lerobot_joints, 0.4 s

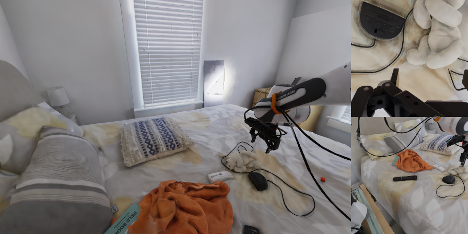R joints -7 50 -11 -78 12 135 65, 743 -200 147, 13 -2 -99, 99 4 13, 88. Camera 281 422 600, 88 -28 -38, -32 -95 -2
{"j1.pos": -6.9, "j2.pos": 50.5, "j3.pos": -11.4, "j4.pos": -78.4, "j5.pos": 12.3, "j6.pos": 135.2, "j7.pos": 65.1, "grip.pos": 100}

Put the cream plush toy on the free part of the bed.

{"j1.pos": -4.9, "j2.pos": 58.5, "j3.pos": -11.9, "j4.pos": -67.0, "j5.pos": 12.0, "j6.pos": 132.4, "j7.pos": 70.4, "grip.pos": 100}
